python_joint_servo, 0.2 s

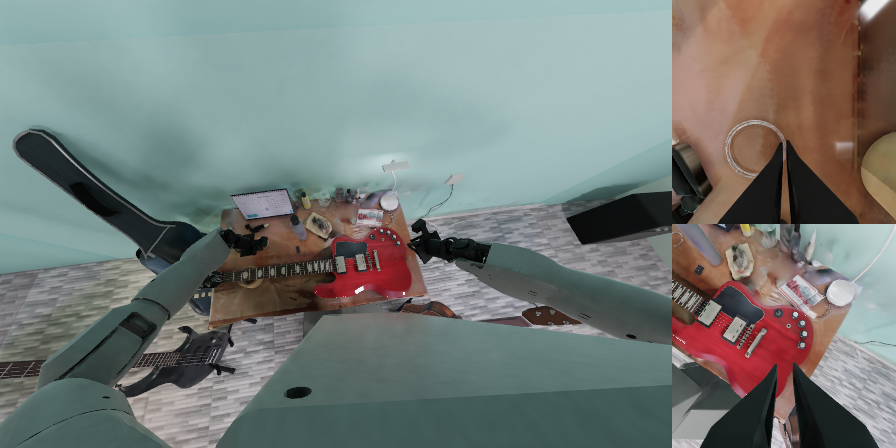R joints -1 -75 48 125 -61 -32 -16, 358 -239 239, 41 32 -85, 61 -80 -1, 18. L joints 8 52 -41 -69 -11 -5 51, 423 412 14, 3 -35 -94, -100 -3 -2, 4. Torso joints -223. Base. Head 0 66. Camera 161 64 919, 39 -3 -92, -4 -100 1
right.servo_j([-0.019, -1.302, 0.837, 2.184, -1.073, -0.557, -0.275])
right.gripper.move(0.018)
left.servo_j([0.143, 0.904, -0.719, -1.210, -0.190, -0.089, 0.896])
left.gripper.move(0.004)
torso.move(-0.223)
base.move(0.000, 0.000, 0.000)
head.move(0.000, 1.145)

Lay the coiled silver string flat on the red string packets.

left.servo_j([0.133, 0.908, -0.717, -1.224, -0.190, -0.083, 0.912])
left.gripper.move(0.000)
